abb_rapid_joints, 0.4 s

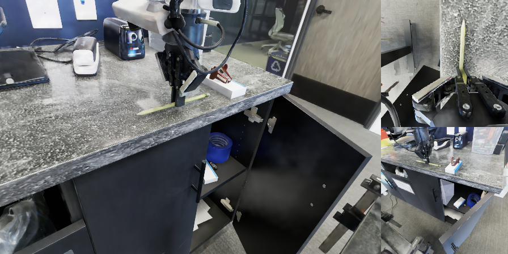R joints 3 42 7 -92 -6 134 98, 687 113 403, -1 2 -100, 100 8 0, 6. Camera 353 344 612, 64 -52 -56, -58 -81 9
MoveAbsJ [2.8,42.2,7.5,-91.9,-6.1,133.7,98.0], vmax, fine, tool0;
g_MoveTo 6.3;

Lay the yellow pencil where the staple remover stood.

MoveAbsJ [4.0,44.4,6.5,-89.0,-6.8,132.9,99.8], vmax, fine, tool0;
g_MoveTo 0.3;
